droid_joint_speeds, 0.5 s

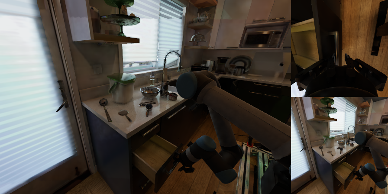R joints -193 -16 137 -235 -84 78, 424 64 -230, 42 0 -91, -91 0 -42, 35. Camera 238 585 432, 62 -69 -37, -74 -67 2

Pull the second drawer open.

[-0.03, 0.04, 0.11, -0.06, -0.01, -0.03, 0.59]
